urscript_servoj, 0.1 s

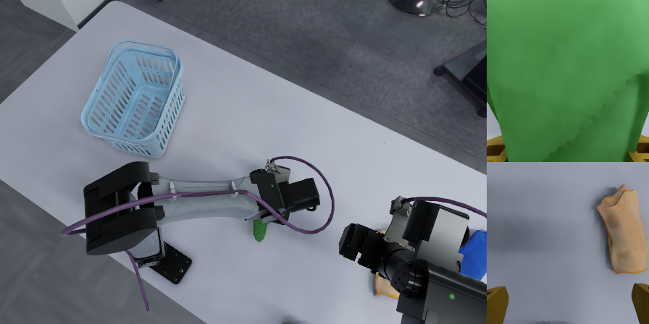R joints 10 68 72 -74 0 2, 236 -190 211, 33 6 -94, 13 -99 -1, 86. L joints -45 95 59 -46 -12 -59, 245 35 54, 26 4 -97, 25 -97 3, 49. Camera 51 -7 803, 33 20 -92, 52 -86 0
servoj([0.1771, 1.1837, 1.2526, -1.2992, 0.0035, 0.0384]) # right
rq_move(20) # right
servoj([-0.7802, 1.6533, 1.0380, -0.8014, -0.2103, -1.0224]) # left
rq_move(121) # left

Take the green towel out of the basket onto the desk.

servoj([0.1861, 1.1649, 1.2517, -1.2871, 0.0227, 0.0517]) # right
rq_move(21) # right
servoj([-0.7944, 1.6920, 0.9828, -0.7321, -0.2558, -1.0395]) # left
rq_move(11) # left
